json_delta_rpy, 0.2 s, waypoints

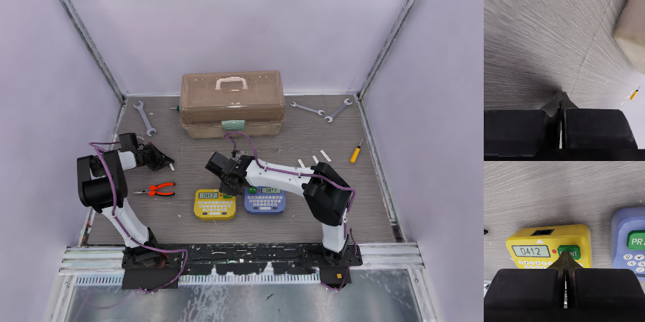R 219 51 72, 36 16 -92, -17 -96 -24, 0. L 386 296 14, 57 -40 -72, 40 -63 66, 0. Camera -171 -9 972, 50 1 -87, -1 -100 -1

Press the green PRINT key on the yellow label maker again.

{"right": {"position": {"x": -1.6, "y": -11.4, "z": -24.0}, "rotation": {"roll": -3.5, "pitch": 1.1, "yaw": 1.5}}, "left": {"position": {"x": 11.6, "y": -6.5, "z": 3.2}, "rotation": {"roll": -0.9, "pitch": -4.1, "yaw": -2.6}}}
